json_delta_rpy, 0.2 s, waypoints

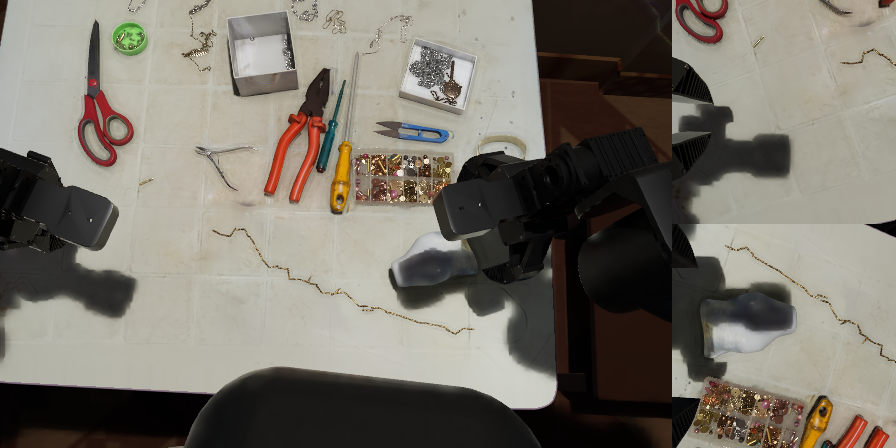R 316 -152 106, -7 25 -96, 95 32 1, 94. L 296 341 127, -1 1 -100, -95 31 1, 24. Camera 144 7 863, 22 1 -97, 5 -100 0

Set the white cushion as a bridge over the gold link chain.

{"right": {"position": {"x": -4.8, "y": 3.1, "z": -6.0}, "rotation": {"roll": -0.5, "pitch": 0.5, "yaw": 1.0}}, "left": {"position": {"x": -0.3, "y": -0.2, "z": -0.1}, "rotation": {"roll": 0.0, "pitch": 0.1, "yaw": 0.0}}}
